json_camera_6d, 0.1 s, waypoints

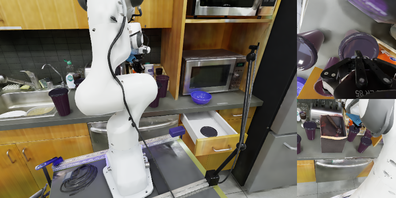R -66 -157 1122, 6 84 55, -63 -39 67, 0. Camera 710, 0 -88 -48
{"arm": {"position": [-0.066, -0.157, 1.122], "rotation": [-0.770, 0.390, -0.505, -0.635, -0.388, 0.668], "gripper": 0.000}}

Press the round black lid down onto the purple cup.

{"arm": {"position": [-0.060, -0.170, 1.111], "rotation": [-0.769, 0.396, -0.502, -0.636, -0.389, 0.667], "gripper": 0.000}}
